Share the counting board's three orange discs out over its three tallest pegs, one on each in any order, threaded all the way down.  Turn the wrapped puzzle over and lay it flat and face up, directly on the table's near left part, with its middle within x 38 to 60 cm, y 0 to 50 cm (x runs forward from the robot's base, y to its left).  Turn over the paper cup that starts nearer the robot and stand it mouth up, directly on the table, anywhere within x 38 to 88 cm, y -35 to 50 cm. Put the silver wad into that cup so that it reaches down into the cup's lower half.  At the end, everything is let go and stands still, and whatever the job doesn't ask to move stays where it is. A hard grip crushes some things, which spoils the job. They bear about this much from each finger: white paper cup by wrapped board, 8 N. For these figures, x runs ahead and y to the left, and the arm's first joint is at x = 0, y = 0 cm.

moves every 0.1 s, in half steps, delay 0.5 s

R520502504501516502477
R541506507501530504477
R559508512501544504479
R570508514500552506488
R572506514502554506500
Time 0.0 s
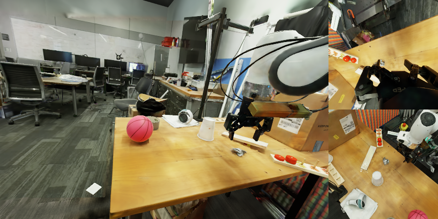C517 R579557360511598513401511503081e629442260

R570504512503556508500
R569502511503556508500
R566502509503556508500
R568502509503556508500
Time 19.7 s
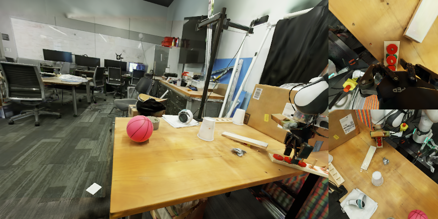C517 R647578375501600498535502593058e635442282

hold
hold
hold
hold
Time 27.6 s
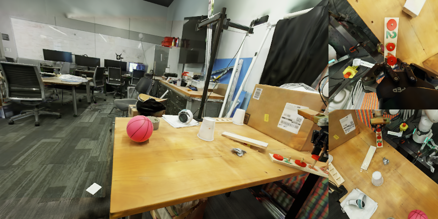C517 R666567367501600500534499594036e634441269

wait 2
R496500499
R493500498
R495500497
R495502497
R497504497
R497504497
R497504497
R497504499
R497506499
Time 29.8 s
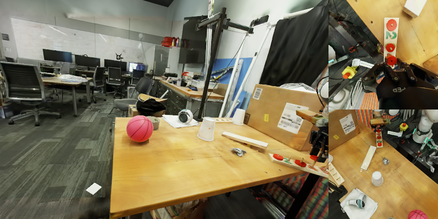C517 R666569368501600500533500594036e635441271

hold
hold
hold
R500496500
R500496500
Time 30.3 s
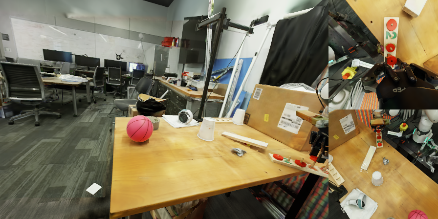C517 R666570367501600501534499594036e635441271

R499496498
R499496498
R499496498
hold
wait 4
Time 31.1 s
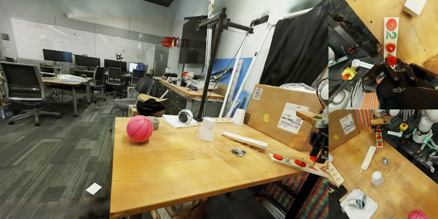C517 R666569368501600501534499594036e635441271

hold
hold
R501510502
R502520506496498501490
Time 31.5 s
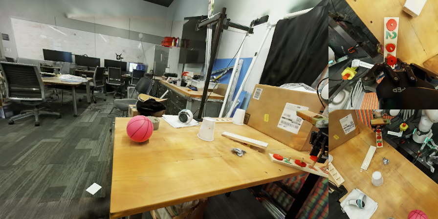C517 R666569367501600501534499594036e635441271

R500530506
R501538510
R500542513
R499542517
R500536519
R499530522
R500524519
R500518519
R502514518500502500523
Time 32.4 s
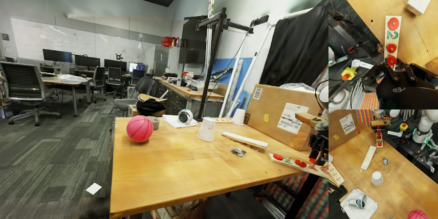C517 R665573367501600500534500594036e636441273

R501512516500502500523
R501510516501500502523
R503510516501500502516
R503510516501500502508
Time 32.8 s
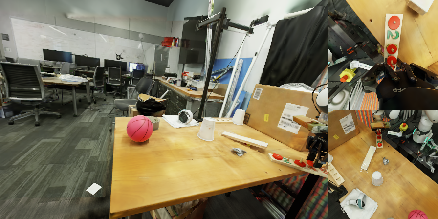C517 R665576367501600499533500594036e636442275

R503508514
R501504510
R499500504
hold
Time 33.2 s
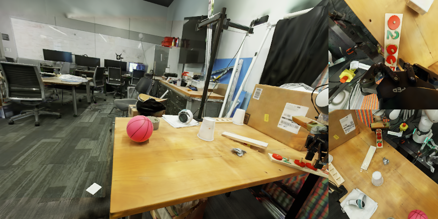C517 R665576368501600500534500594058e637442276

hold
R499496496
R499498496
R489492499
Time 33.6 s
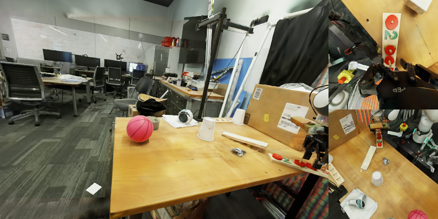C517 R665577370501600500534500594058e637442279

R480486503
R453484512
R428486518500496500500
R430488513
R422490514
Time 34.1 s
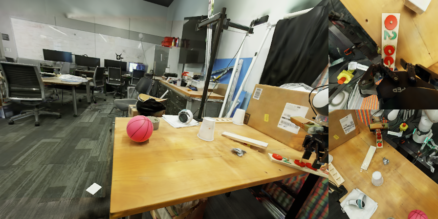C517 R665577370500600500534500594058e637442279

R422490514
R434490510497500499500
R436492511
R444494508
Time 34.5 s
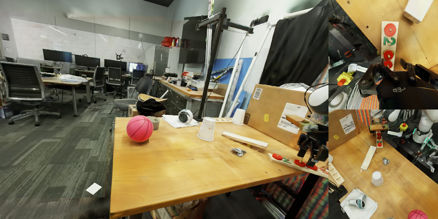C517 R658577373500600501532499595058e637442279

R448496507
R455498505
R463504504496500499500
R469508502
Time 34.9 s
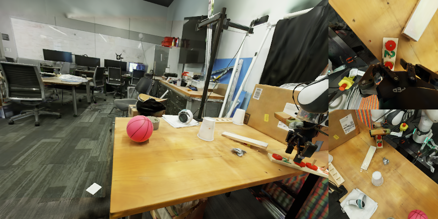C517 R647576376500600501530499595058e635442280

R475510502
R477510501
R482514502
R486516503
